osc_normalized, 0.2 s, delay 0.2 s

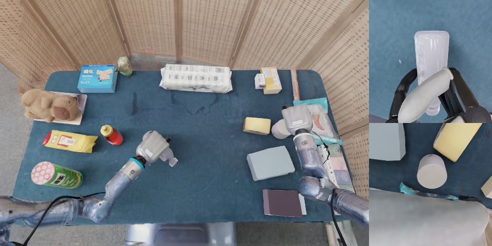R 524 -422 138, 9 -24 -97, 93 36 0, 89, tips -33 81 128, -50 157 131, -43 84 83, -61 79 76, -73 80 61. L 420 101 84, 9 -12 -99, 72 -68 15, 50, tips 17 92 122, 34 137 142, 29 76 82, 46 81 73, 59 83 56. Camera 226 -9 858, 36 1 -93, 3 -100 0

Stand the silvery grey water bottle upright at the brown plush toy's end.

[0.000, 0.000, 0.000, 0.000, 0.000, 0.000, -0.96, 0.000, 0.000, 0.000, 0.000, 0.000, 0.000, 0.000, 0.000, 0.000, 0.000, 0.000, 0.000, 0.000, 0.000, 0.000, -0.109, 0.119, 0.021, -0.299, 0.031, 0.179, 1.00, 0.000, 0.000, 0.000, 0.000, 0.000, 0.000, 0.000, 0.000, 0.000, 0.000, 0.000, 0.000, 0.000, 0.000, 0.000]
